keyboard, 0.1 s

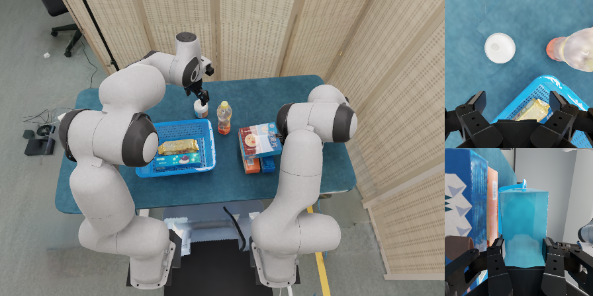R 248 977 562, -99 7 -10, -6 -100 -7, 44. L -118 886 714, 0 100 1, 76 0 -65, 85. Camera 1100, 0 89 47, 100 0 0

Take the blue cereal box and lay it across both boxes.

R> a1 f7 x19 L> d1 f6 w8 q2
